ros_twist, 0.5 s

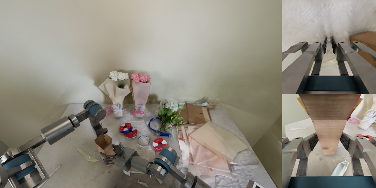R 440 189 132, 52 70 -50, 80 -60 0, 54. L 530 248 16, 1 0 -100, -80 -60 -1, 14. Base. Camera 49 -1 806, 80 1 -61, 0 -100 0

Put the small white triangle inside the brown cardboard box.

right_twist: {linear: {x: 0.000, y: 0.000, z: 0.000}, angular: {x: 0.00, y: 0.00, z: 0.00}}
right_gripper: {position: 0.051}
left_twist: {linear: {x: -0.008, y: -0.001, z: 0.183}, angular: {x: -0.01, y: 0.03, z: 0.01}}
left_gripper: {position: 0.008}
cmd_vel: {linear: {x: 0.000, y: 0.000}, angular: {z: 0.000}}
